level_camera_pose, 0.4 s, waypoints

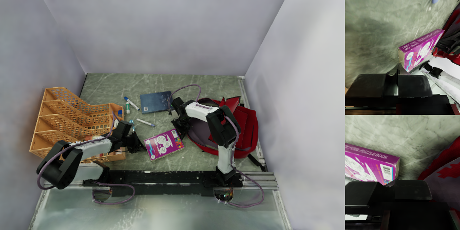R 75 947 424, -21 97 -11, 82 24 51, 0. L -128 942 349, 57 78 26, 72 -62 30, 0. Camera 960, 3 85 52, 100 -3 0
R519737356479597489582524551000 L468735337557578526572438530000

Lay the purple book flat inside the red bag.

R515740354476596488581527552000 L472729341563572528568431525000
